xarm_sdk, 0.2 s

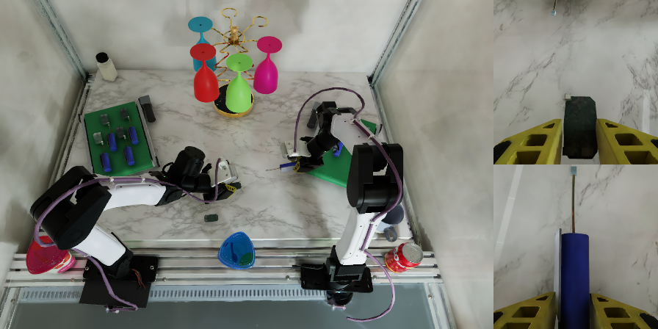R 330 -189 71, -9 48 -87, 96 27 5, 22. L 243 9 75, 25 -78 -58, -95 -31 -1, 23. Camera -175 -30 946, 49 0 -87, 4 -100 3
right.set_servo_cartesian([330.5, -189.1, 71.1, 176.7, -28.8, 107.3])
right.set_gripper_position(202)
left.set_servo_cartesian([243.2, 9.4, 74.5, -179.4, -54.6, -72.6])
left.set_gripper_position(213)

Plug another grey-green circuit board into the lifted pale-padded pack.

right.set_servo_cartesian([318.6, -179.4, 66.9, 181.4, -30.9, 105.7])
right.set_gripper_position(0)
left.set_servo_cartesian([254.9, -6.4, 77.6, -180.5, -53.4, -70.3])
left.set_gripper_position(0)
